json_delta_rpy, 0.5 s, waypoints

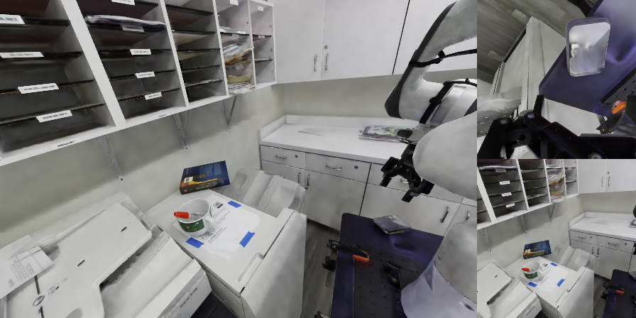R 56 -311 79, 29 28 -91, -49 87 11, 88. Camera 225 320 510, 48 -75 -45, -87 -48 -13

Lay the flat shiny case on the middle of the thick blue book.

{"arm": {"position": {"x": -51.2, "y": 16.4, "z": -25.5}, "rotation": {"roll": -4.4, "pitch": -4.7, "yaw": 0.9}}}
